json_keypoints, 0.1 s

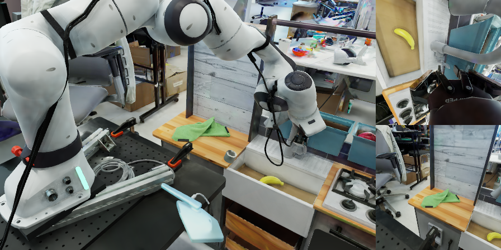R 728 -375 115, 54 -4 -84, 84 12 53, 42. Camera -227 -594 722, 66 54 -53, 63 -77 0
{"arm": {"points": [663.0, -369.8, 215.8, 702.1, -378.8, 98.5, 754.2, -371.0, 131.8]}}

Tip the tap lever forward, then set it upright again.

{"arm": {"points": [671.3, -377.0, 207.5, 712.5, -386.1, 91.0, 763.6, -378.2, 124.9]}}
